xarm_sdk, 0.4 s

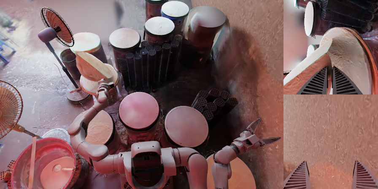R 108 -715 458, 37 -93 8, -93 -37 0, 119. L 788 321 146, 82 14 -56, -55 -10 -83, 11. Camera -113 19 1344, 51 -3 -86, -10 -100 -2
right.set_servo_cartesian([108.3, -715.2, 458.4, -0.6, -85.1, 112.4])
right.set_gripper_position(844)
left.set_servo_cartesian([787.6, 321.2, 146.2, -124.2, -0.4, -80.1])
left.set_gripper_position(80)

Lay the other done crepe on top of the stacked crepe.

right.set_servo_cartesian([108.3, -715.2, 458.5, -0.3, -85.1, 112.1])
left.set_servo_cartesian([734.9, 360.8, 119.9, -134.5, -0.1, -79.8])
left.set_gripper_position(0)
